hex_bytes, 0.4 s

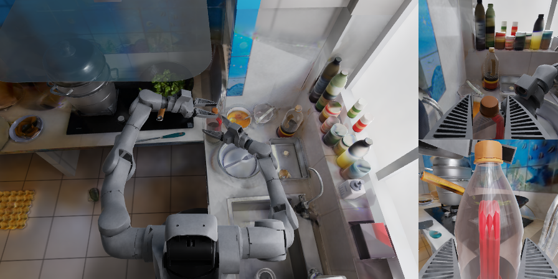R 33 1190 750, -75 21 63, 65 0 76, 119. L 42 1050 739, 94 34 9, 9 1 -100, 58. Camera 1322, 2 88 48, 100 -2 0

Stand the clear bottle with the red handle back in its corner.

85B7F97C28008008000008008066478067FA8047F5
